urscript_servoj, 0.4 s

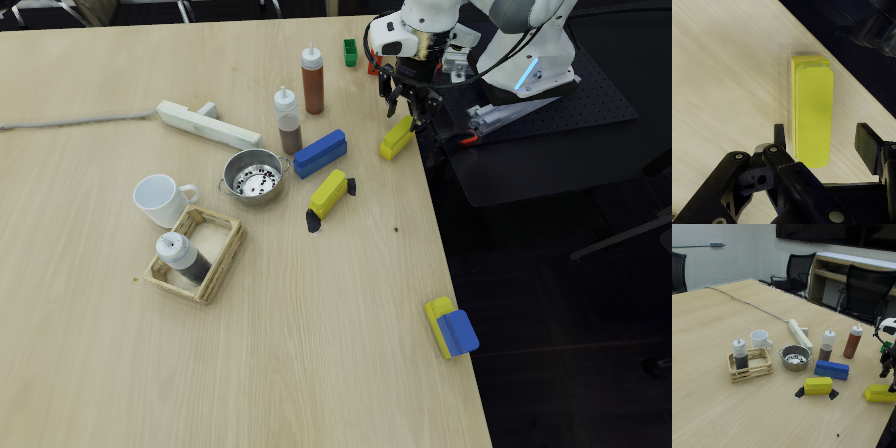R joints 31 0 -9 -170 4 171 -20, 299 115 87, 0 1 -100, -59 81 1, 56. Camera 548 592 621, -10 -44 -89, -98 21 1
servoj([0.5386, 0.0062, -0.1593, -2.9697, 0.0781, 2.9929, -0.3473])
rq_move(92)

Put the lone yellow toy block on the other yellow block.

servoj([0.5474, 0.0290, -0.1639, -2.9593, 0.0816, 2.9998, -0.3436])
rq_move(91)
